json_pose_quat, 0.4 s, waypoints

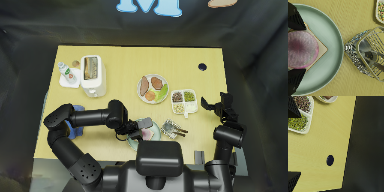R 481 -329 132, 78 24 -58, 29 -96 1, 108. L 252 54 43, 8 -30 -95, -97 -26 0, 83. Camera 14 31 1256, 37 2 -93, 3 -100 -1
{"right": {"position": [0.481, -0.329, 0.132], "rotation": [0.066, -0.878, -0.134, -0.455], "gripper": 0.108}, "left": {"position": [0.252, 0.054, 0.043], "rotation": [0.096, 0.783, -0.601, 0.126], "gripper": 0.083}}

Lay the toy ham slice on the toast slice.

{"left": {"position": [0.251, 0.055, 0.031], "rotation": [0.097, 0.784, -0.601, 0.124], "gripper": 0.073}}
